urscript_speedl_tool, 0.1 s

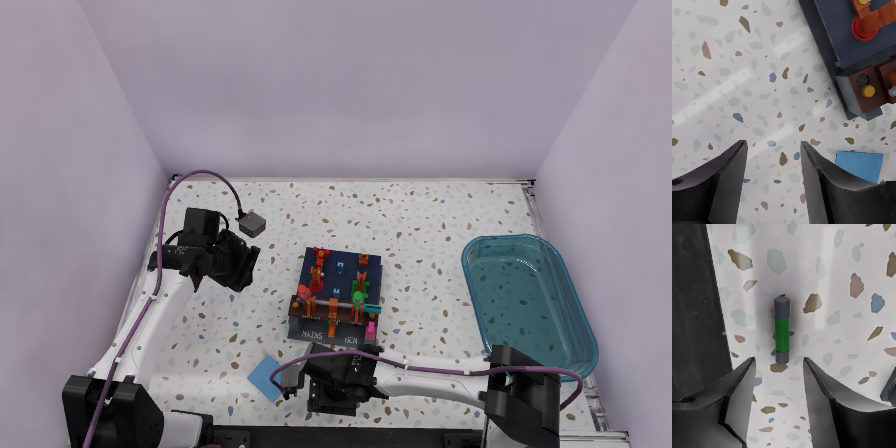R -1 947 193, -34 94 1, 1 -1 100, 38. L -217 818 426, 32 82 48, 84 0 -55, 44. Camera 996, -1 83 56, 100 1 0

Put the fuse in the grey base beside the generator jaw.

speedl(in_tool([0.001, -0.001, 0.041, 0.00, 0.00, 0.00]), a=5) # right
rq_move(139) # right
speedl(in_tool([0.000, 0.000, 0.000, 0.00, 0.00, 0.00]), a=5) # left
rq_move(121) # left
